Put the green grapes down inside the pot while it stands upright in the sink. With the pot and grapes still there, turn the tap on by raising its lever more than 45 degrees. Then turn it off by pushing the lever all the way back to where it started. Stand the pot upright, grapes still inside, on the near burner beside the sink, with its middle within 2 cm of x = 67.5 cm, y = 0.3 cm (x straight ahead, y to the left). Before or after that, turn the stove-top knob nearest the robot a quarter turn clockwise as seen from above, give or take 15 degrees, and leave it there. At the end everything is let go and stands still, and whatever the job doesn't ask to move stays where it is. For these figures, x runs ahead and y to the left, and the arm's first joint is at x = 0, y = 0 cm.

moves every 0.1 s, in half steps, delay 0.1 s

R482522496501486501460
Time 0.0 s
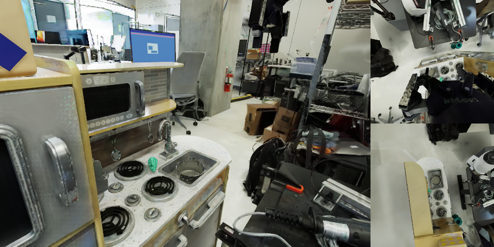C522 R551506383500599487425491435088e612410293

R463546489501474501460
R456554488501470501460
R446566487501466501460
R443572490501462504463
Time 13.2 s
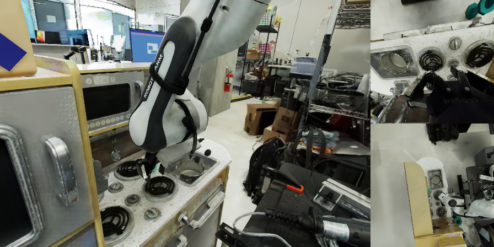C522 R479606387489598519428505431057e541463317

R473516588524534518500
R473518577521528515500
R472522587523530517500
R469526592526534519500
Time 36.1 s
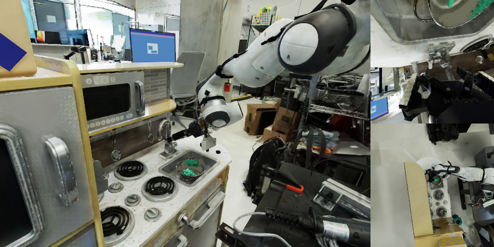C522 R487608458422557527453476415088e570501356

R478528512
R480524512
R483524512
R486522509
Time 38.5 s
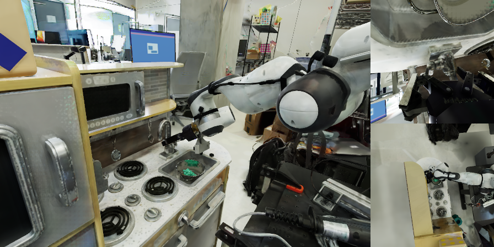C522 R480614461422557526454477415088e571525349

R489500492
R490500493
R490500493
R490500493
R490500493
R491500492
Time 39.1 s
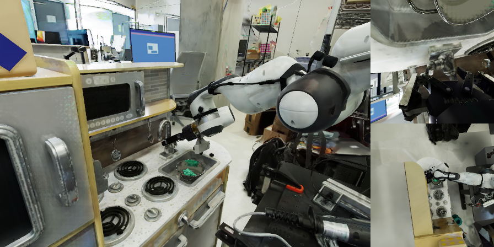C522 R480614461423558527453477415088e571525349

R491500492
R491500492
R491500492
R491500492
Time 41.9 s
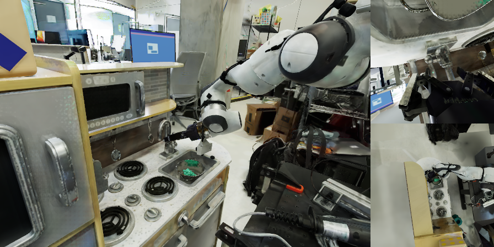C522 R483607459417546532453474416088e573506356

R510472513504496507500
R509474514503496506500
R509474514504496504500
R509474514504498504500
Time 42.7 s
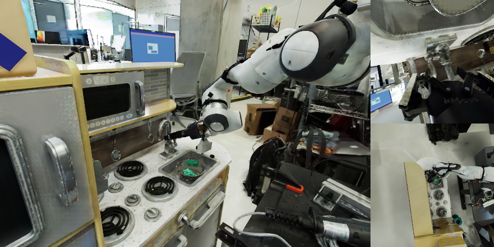C522 R482605460415544531455473415088e573505357

R514500505
R516508504
R514512505
R511510505
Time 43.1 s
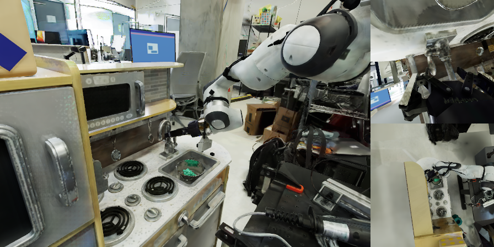C522 R483603460415543531456474414088e574503358

R506506506
R501504504
R499504504
R497504503
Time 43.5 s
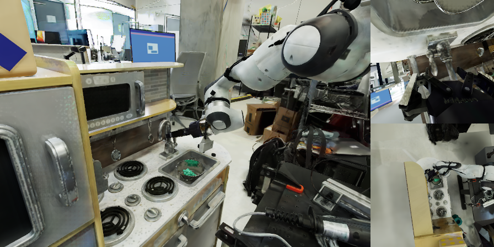C522 R484603460415543531456474414088e574503358

R497504503
R497504503
R497504503
R497504503
R499504504
R497502503
R499502501
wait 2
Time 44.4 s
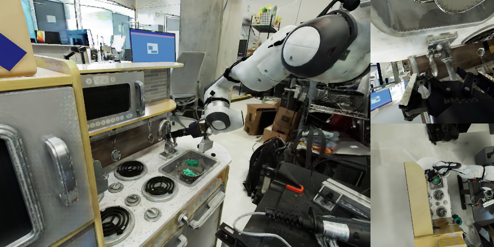C522 R484604461415543531455474414088e574504358

hold
hold
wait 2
R520492488
R541482475
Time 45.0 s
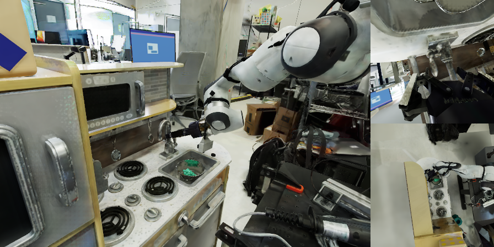C522 R484604461415543532455474415088e574503358

R553482474506500491500
R560478475510500484500
R558476481515500476500
R552478481519500469500
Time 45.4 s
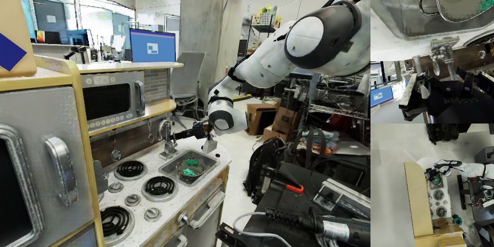C522 R490604461418545535452480415088e576499359

R546484481521500464460
R545488482521500461460
R534490480514498471460
R522488480508496483460
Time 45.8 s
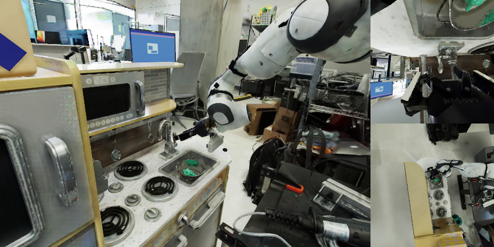C522 R496604461427553543448497415070e575492359

R497502497503496491460
R479516516500498494460
R479516516500498494460
R466514523500498497465
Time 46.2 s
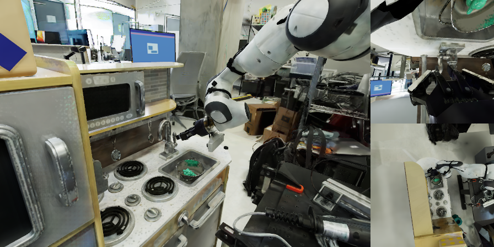C522 R495604462429555544448501414029e573492358

R459512528500498497476
R469508526500498497486
R469508529
R471510527
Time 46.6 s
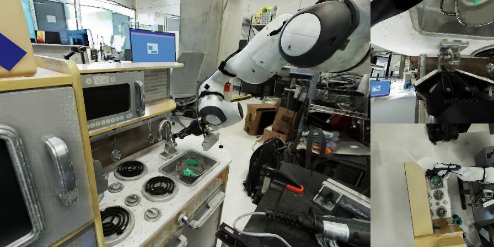C522 R490605464429556543449502414000e570500356

R478510523
R481516520
R485520519
R488520516
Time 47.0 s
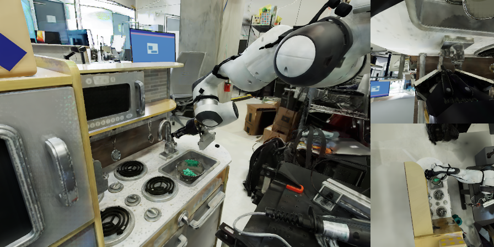C522 R487606467429556543449502414000e568507354

R492520511
R494518509
R500516506
R504514504
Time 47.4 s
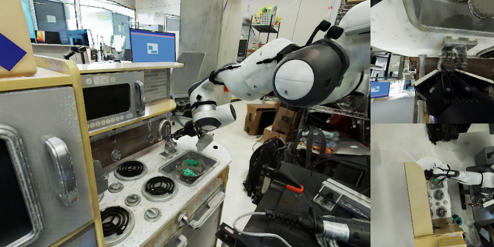C522 R485608468429556543449502414000e568515351

R506512503
R506512503
R506510503
R507508501
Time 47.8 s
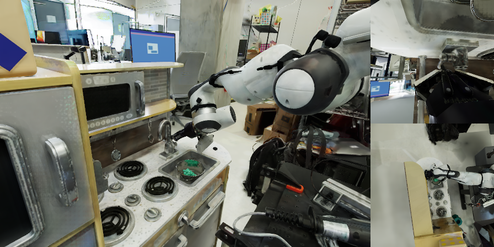C522 R485610468429555544449502414000e569518350

R506508500
R504506501
R504504501
R504504501
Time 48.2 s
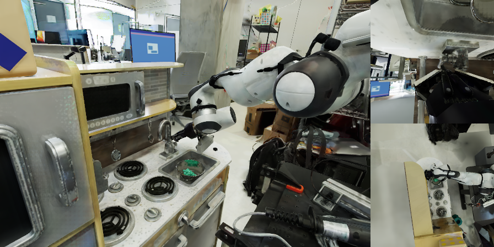C522 R485610468429555544449502414000e569519350

R504504501
R504504501
hold
hold
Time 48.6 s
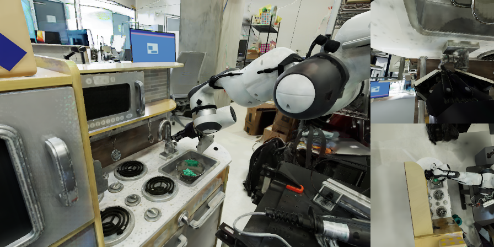C522 R486610468429556543449502414000e569520350

hold
hold
hold
R499494499
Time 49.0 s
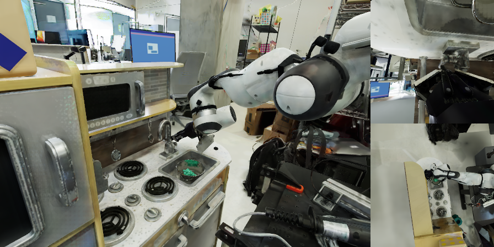C522 R486610468430556543449502414000e569518351

R500486500
R521474484494502497500
R545464468490506493500
R549460464490508493500
R554462450481512485500
R555472434474516475500
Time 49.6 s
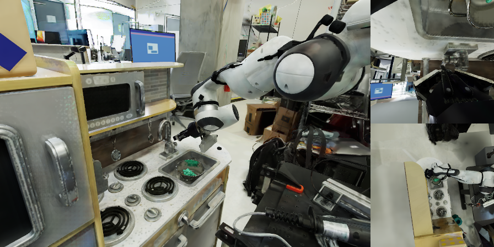C522 R492609468433559545445501417000e568509353

R561490420467522468528
R565502410463524467528
R572510405463524467525
R582516407464524465516
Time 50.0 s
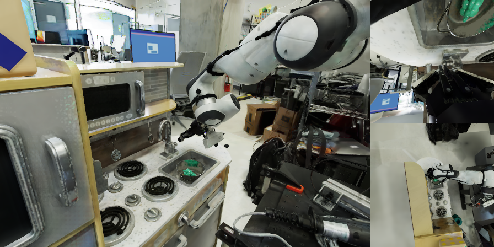C522 R499610461447574542436497424022e565496353

R575510422471520472506
R576508424471522472500
R579508424468524472500
R562500435474518478500
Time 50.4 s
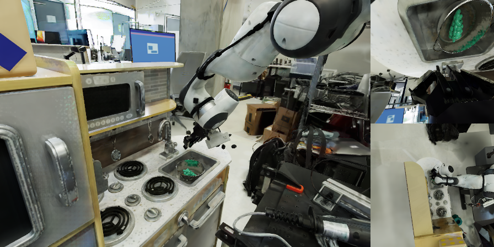C522 R508614454461584537428497430028e560490350

R558502434473518479500
R555502434473518482500
R557504435473518482500
R544500445479514488500
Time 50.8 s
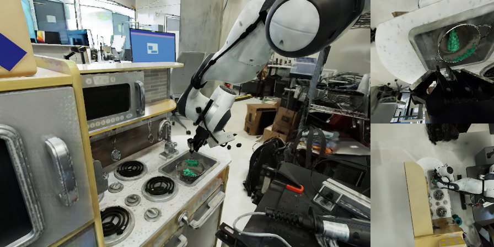C522 R515617449474592531422499438028e555488345

R539498448480512489500
R535498453481510490500
R533498454483508492500
R530498457484508493500
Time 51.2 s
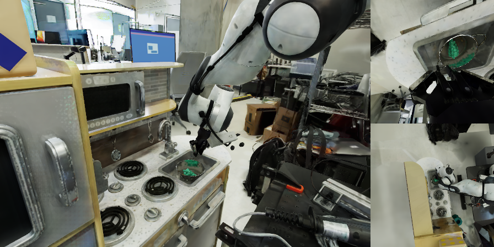C522 R519618445482595526418501443028e552487342

R528498457484508493500
R526498459484508493500
R526498459484506493500
R526500461486506495500
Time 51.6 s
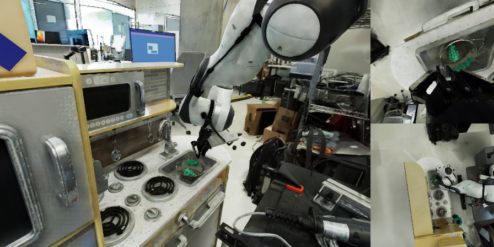C522 R522619443487596523416501446028e550486340

R522500466487504496500
R518498470490504499500
R514498471492502500500
R509498473492502500500
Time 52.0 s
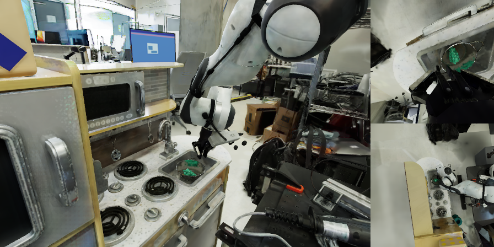C522 R524619442489597521415502447028e550486339

R509498473492500500500
R509496473492500500500
R508494477494500500500
R505492483
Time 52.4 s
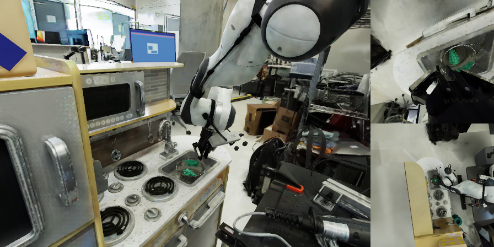C522 R525620440490598519415501448028e549486339

R501490487
R498492493
R497494497
hold
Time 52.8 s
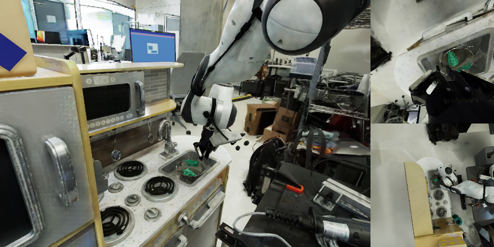C522 R525619438490598518414501448028e549484339

hold
R499506501
R499506501
R500504503
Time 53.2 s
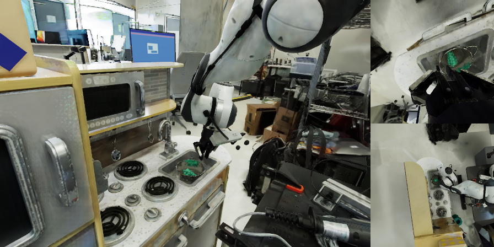C522 R525618438490598517415500448028e549483339

R500502506
R500502506
R500502506
R500502506
R500502506
R499502504
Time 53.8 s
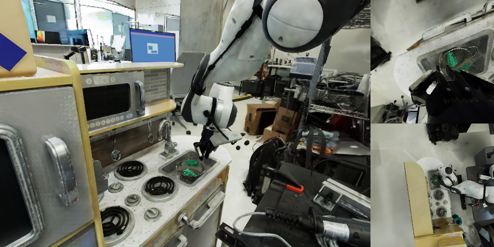C522 R525619438490598517415500447028e549483339

R497502506
R496500504
R496500504
R499502504
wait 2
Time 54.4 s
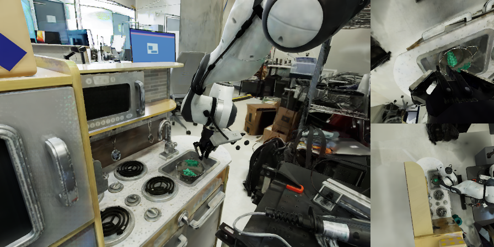C522 R525618438489598518415500448028e550484339

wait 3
R499522504
R499538507
R500548508
R499548510
R497542511
